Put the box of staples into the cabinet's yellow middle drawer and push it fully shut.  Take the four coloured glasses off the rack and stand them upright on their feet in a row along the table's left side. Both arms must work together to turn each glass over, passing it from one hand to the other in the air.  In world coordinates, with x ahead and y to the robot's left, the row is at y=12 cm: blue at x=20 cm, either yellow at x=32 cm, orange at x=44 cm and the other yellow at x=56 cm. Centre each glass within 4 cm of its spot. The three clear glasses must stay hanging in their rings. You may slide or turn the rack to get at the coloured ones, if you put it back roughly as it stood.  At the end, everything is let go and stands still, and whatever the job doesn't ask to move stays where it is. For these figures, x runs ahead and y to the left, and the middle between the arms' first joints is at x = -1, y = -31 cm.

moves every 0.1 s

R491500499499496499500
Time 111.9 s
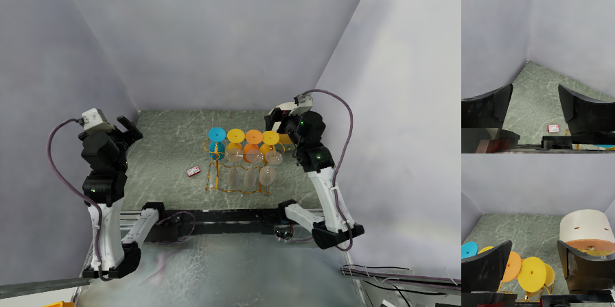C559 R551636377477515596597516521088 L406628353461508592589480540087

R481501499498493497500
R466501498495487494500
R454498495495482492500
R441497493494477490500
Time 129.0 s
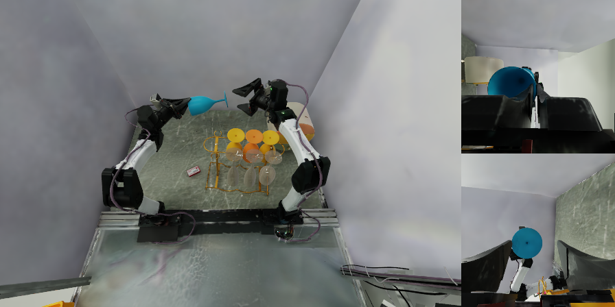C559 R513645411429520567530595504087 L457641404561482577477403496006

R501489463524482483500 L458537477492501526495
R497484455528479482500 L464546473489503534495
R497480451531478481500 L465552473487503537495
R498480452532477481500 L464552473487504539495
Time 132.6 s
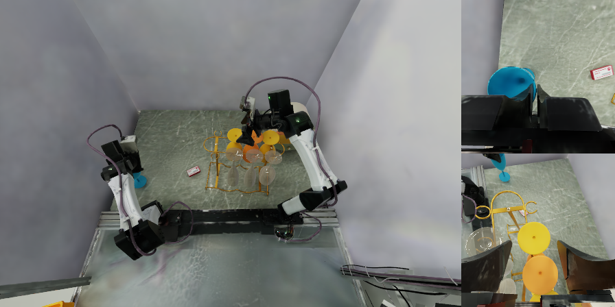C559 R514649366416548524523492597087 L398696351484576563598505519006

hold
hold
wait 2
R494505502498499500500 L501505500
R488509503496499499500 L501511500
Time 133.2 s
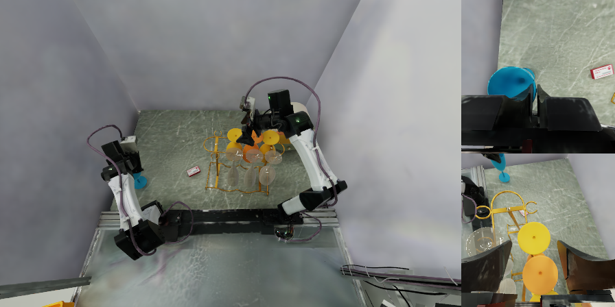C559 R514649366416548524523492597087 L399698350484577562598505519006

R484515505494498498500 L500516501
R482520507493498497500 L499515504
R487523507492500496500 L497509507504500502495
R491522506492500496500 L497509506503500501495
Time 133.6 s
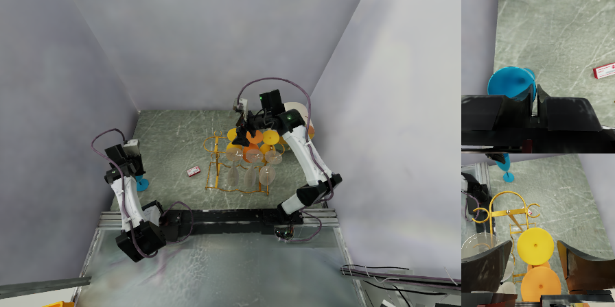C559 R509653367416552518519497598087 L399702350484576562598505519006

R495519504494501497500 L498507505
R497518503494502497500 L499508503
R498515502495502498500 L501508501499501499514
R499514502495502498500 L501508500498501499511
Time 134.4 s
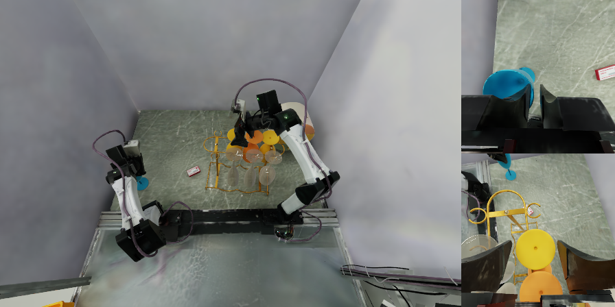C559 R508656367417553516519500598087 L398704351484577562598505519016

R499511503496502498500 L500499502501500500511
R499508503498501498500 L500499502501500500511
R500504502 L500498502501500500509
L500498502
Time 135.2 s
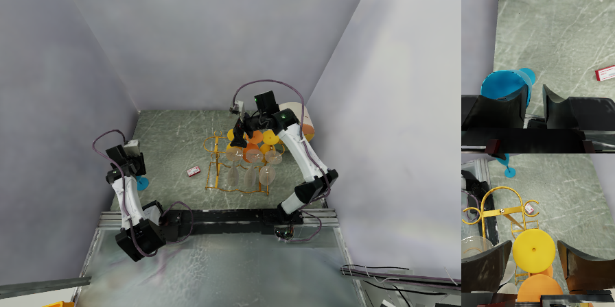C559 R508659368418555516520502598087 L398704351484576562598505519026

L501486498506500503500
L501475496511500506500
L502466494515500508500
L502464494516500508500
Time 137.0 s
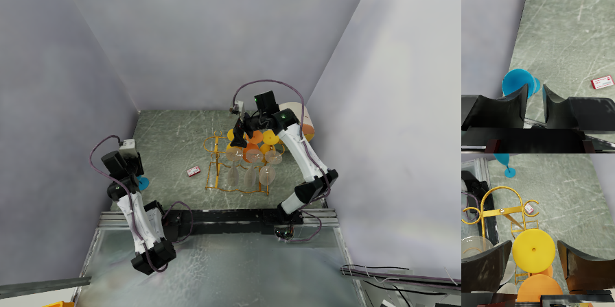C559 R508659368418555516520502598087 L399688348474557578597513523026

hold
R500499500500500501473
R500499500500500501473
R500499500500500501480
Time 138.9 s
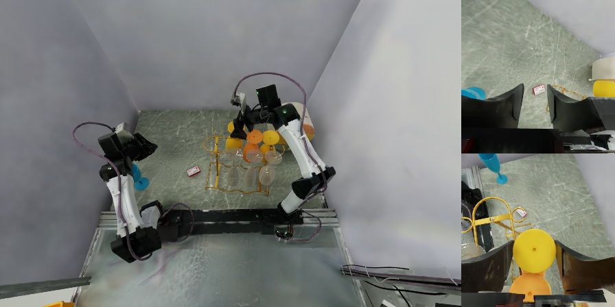C559 R508654375419554524529500596075 L418675365514550585583447517045

R501492538488529504490 L541468530508501459508
R502494540484533507490 L540467530507501459505
R502494540481533511490 L539470530506501459507
R502493539480534514490 L538473530505501458500
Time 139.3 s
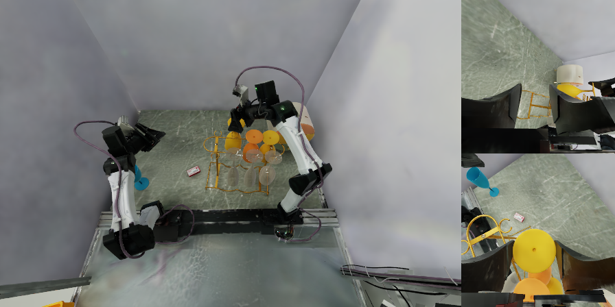C559 R508653381424555534549513586075 L427666373529536589563423510052

R502490538480533518490 L537476529505501458507
R502488537480533520490 L535476529505501458505
R501486536481532523490 L534473529505500459508
R500488536482531524490 L532470529506500459505
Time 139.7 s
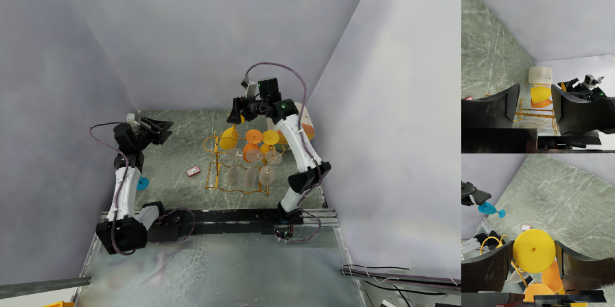C559 R509651388428552546568540562075 L439659382543516589528404504061

R500490536483530526490 L529470528506499461507
R501491535483530527490 L525472527506498462500
R502486534486530529490 L519474523506496467505
R503476532490530531490 L514475520506496471500
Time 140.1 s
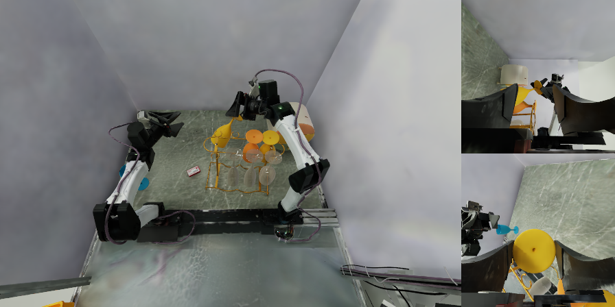C559 R508655395431549553570564532075 L449654390548498588497400500067

R504468531493529533490 L507481515504496477500
R504463531495528535490 L503486511503496482500
R504461532496524536490 L499494506501496488500
R503463533496520537490 L499499503500497492500
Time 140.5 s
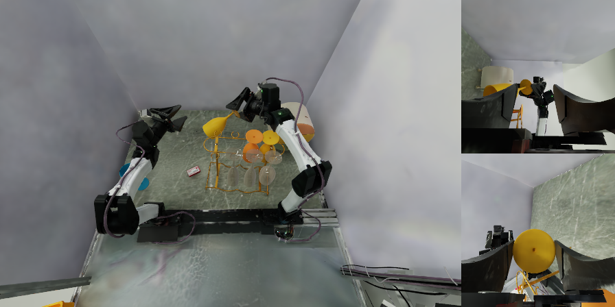C559 R508652401433537564555583509075 L451648393546487588482402495068

R503465530498514534490 L498504502499497494500
R503466527499510531490 L498508502498498496500
R502468520501507525490 L499510502497498497500
R501470515503504521490 L499512502496498497500
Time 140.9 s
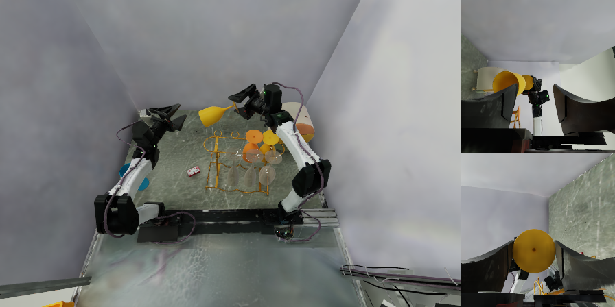C559 R508648407433525570534594500075 L450647393544485588480402494068

R500477511503502515490 L499511502496498498500
R501483509503502510490 L500507502498499498500
R502485508503502507490 L499502501
R503488507503502505490
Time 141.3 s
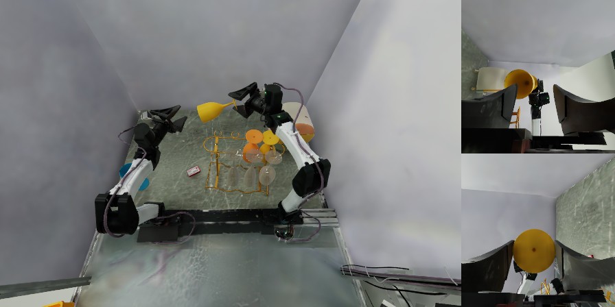C559 R508645408431520570528596499075 L450650394543487589478402496068

R503490507503502504490
R503490507503502504490
R503492507503501503490
R502495505
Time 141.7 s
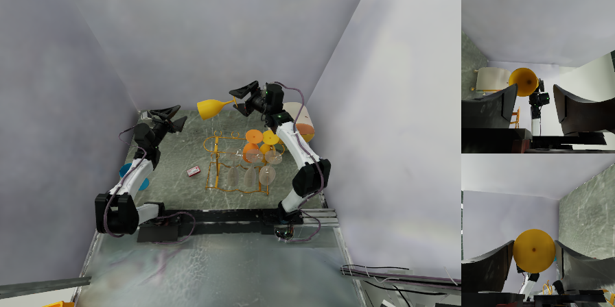C559 R508643409432516571524597501075 L450650394543487589478403496068

R501499503
R499501502
R499503502
R499504501
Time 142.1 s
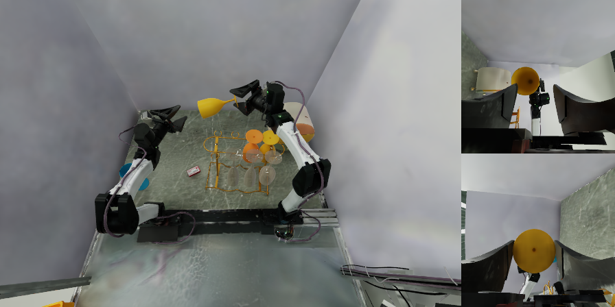C559 R509642409432515571524597503075 L450650394543487589478403496068

R499504501
R499503501
hold
hold
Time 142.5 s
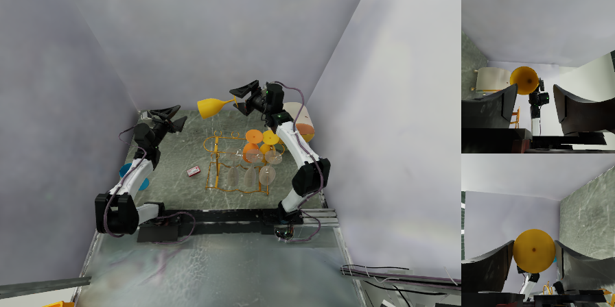C559 R508643410432515571524597502075 L450650394543487589478403496068

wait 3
L506498507499503499500
L513496513498506498500
L522493521498509496492
L530485524499513495492
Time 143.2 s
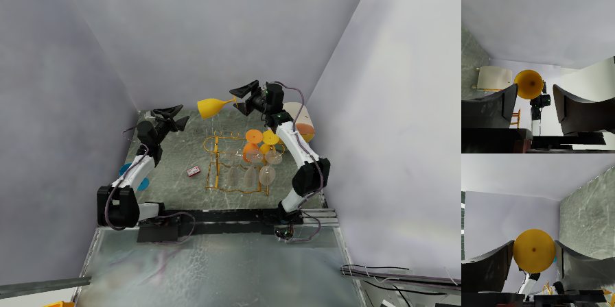C559 R508643410432515571524597502075 L453653399546491588476403502064

L535476518502513495490
L535472512504513496500
L536471506505512497488
L536472504506511498490
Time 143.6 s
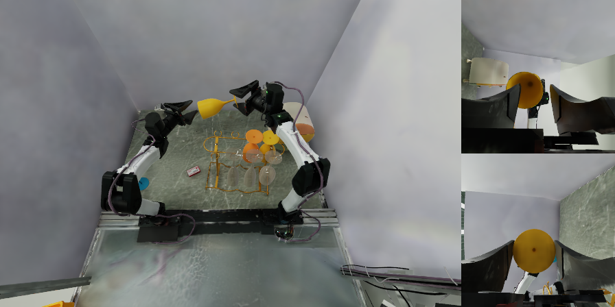C559 R508643410432515571524597502075 L463650404555489583474404505052

L530476503505509498485
L524480502504507499491
L514483501503505499460
L508484500503503499460
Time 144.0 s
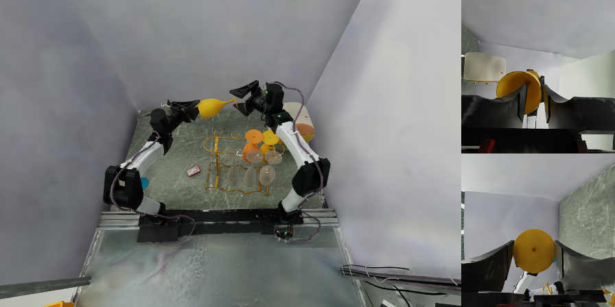C559 R509643410432516571524597501075 L469647405560487579473404504018

L506487500503502499470
R500496500 L505491500502502500494
R500497500 L505491500502502500494
R500496500 L505490500502502500494
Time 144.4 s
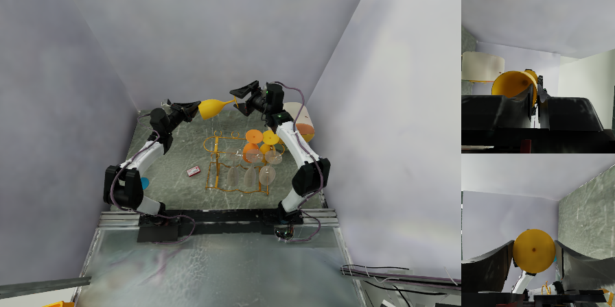C559 R509643410432516571525597502075 L469646405560487579472404505007

R500497500 L505491499502502500494
R500497500 L504492499
L503493498
L503495497
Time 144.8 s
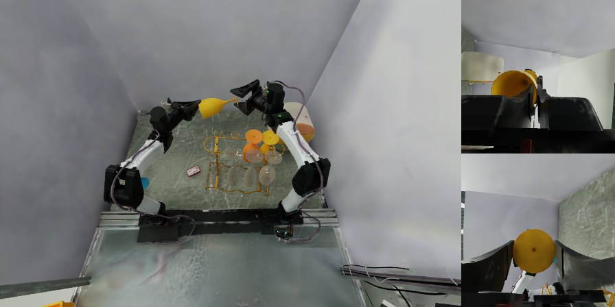C559 R509642410432515572525597503075 L470645406560486579472404504006

R499501499 L503496497
R499503499 L503498497
R499503499 L503498497
R499503499 L503498497
R499503499 L502498497
R499503499 L502498497
R499502499 L502498497
R499502499 L502498498
R499502499 L502498498
R499502499 L502498498
R499502499 L502498498
R499502499 L502498498
R499502499498500500514 L502498498
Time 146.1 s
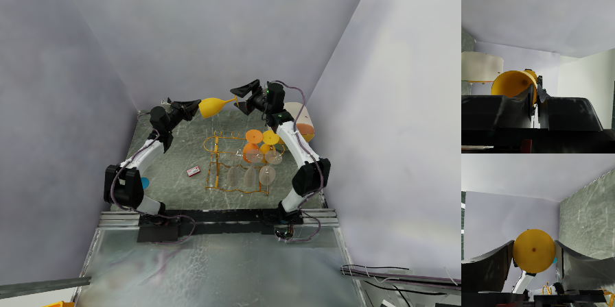C559 R509642410432515572524597503075 L470645406560486578472404504006

R499502499499500500514 L502498498
R499502499499500500512 L502498498
R501498501504500498500 L491500505500496500500
R503497502506500497500 L484502511499493500500
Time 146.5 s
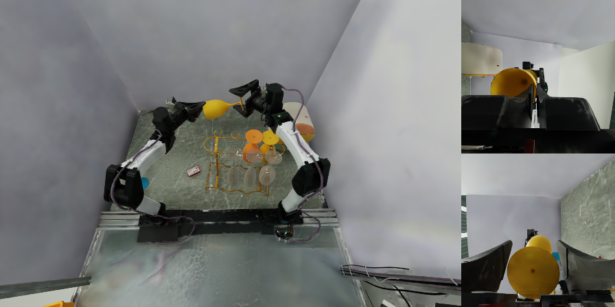C559 R508643409432517571522598497087 L475644402566484573473404504004

R503497502506500497500 L484502511499493500500
R503497502506500497500 L487502509498494499496
R513494503506500497500 L481505505498495499496
R522491504505500498500 L476508502498497500496
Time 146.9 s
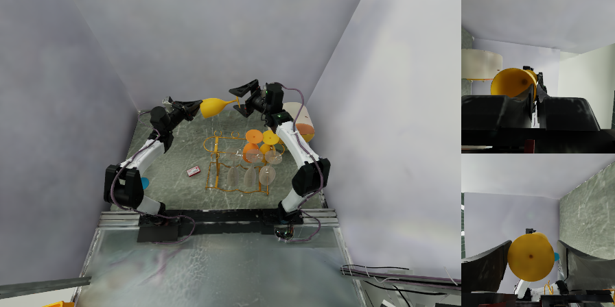C559 R509643409431517571524597500087 L470643405562484577473404502004

R525491495508496494500 L464516496498498504496
R525491487512493490500 L457522490497500508496
R520493474518488484500 L458529483495502517496
R514493462521484480500 L466535479493505525496
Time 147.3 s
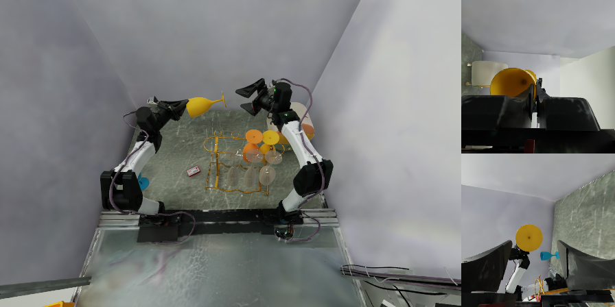C559 R516643409430516569532594511087 L454645405557488581481402498004

R512495457523481478500 L473544478489507532496
R512502457523481476500 L475547479487507535496
R513509460522481475500 L474546479487507536496
R513514462522481474500 L472547476487507536496
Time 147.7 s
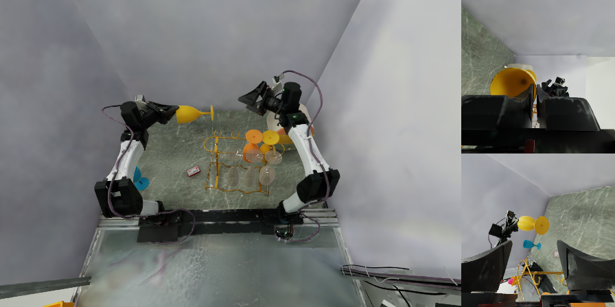C559 R520640398422516561547579539087 L443651402557511582514401504004

R512514461521481474500 L472550474486507536496
R513512461522480474500 L471550473486507536496
R513508460523480474500 L470551472485507535496
R514503459524480474500 L467553474485506535496
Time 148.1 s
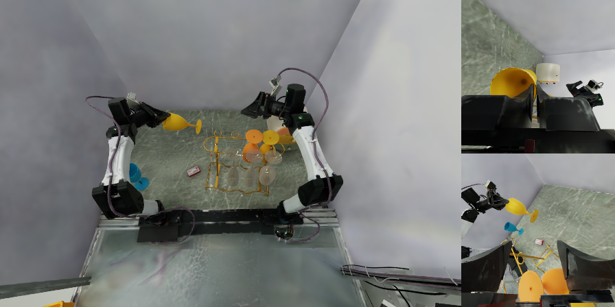C559 R523644391418523552554560559087 L434656397551532580544410508004

R514501458524480475500 L464556476484504535496
R514502457524480475500 L463556476483503535496
R514504456523480475500 L463553475484503535496
R513507455522479475500 L462548475485503535496
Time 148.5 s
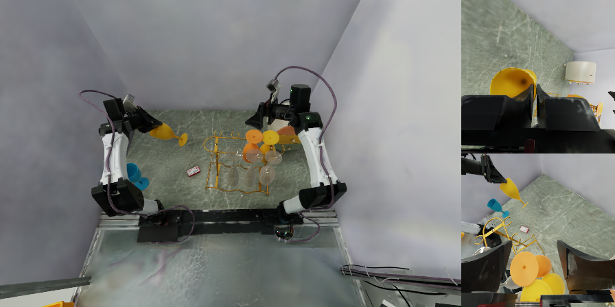C559 R527644382416531544553529580087 L423667393536554576571432515004

R514508456521480476500 L460546476486503536496
R513508457519481477500 L459544477486502536496
R513508460516483480500 L459542478487502536496
R511507464514486483500 L459541478488502536496
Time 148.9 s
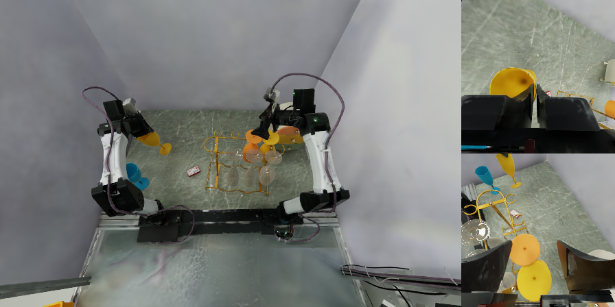C559 R531645372417541538540497592087 L410676389511569571592466519004

R508511472507490487500 L461542477487502534496
R506516479501493490500 L463542476488502532496
R503515486498496494500 L470543481490502526496
R502513490496498496500 L477545486493501520496
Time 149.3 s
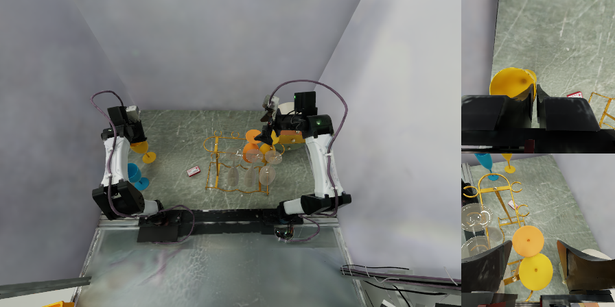C559 R533646368418546535533486593087 L400686383491576565598496520004

R501510492495499498500 L486541490495501513496
R500510491495499498500 L492534494497501507496
R500509492494499499500 L497521497498501504496
R500509492495499499500 L500512498
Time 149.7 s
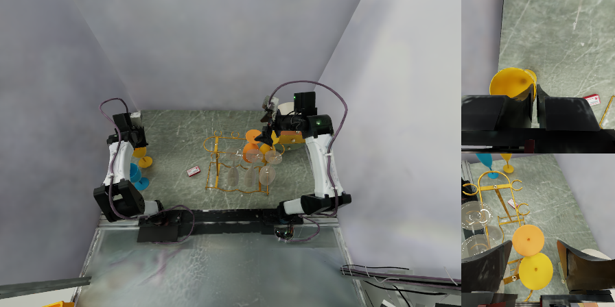C559 R533647367419547535532486594087 L397694382485576563598504519004

R500508493495500499500 L501509496
R500506495496500499500 L502511495
R500503496 L503512494497501499496
R500500498 L504512493497501499496
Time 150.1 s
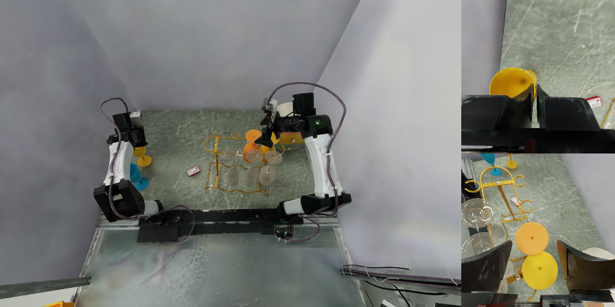C559 R533649366419549532532490594087 L397694383484575564598505519004

L504512493497501499496
L503508495
L502504498
R500498500 L502501499
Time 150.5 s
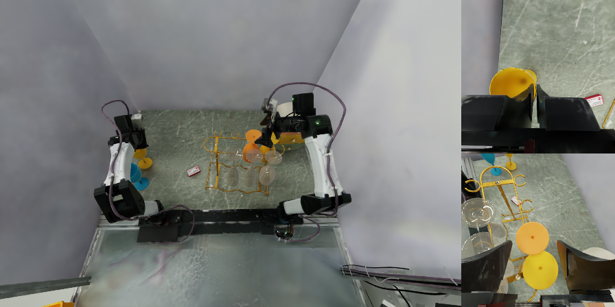C559 R533649365419549532532490594087 L397696381484577562598505518004

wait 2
R500498500
R500498500
hold
R494503502499498500500 L500505499
R489508503496497500500 L500510499
R485514504494496499500 L500514500
R485520507492496499500 L500513502
R489525510490498498500 L499508504
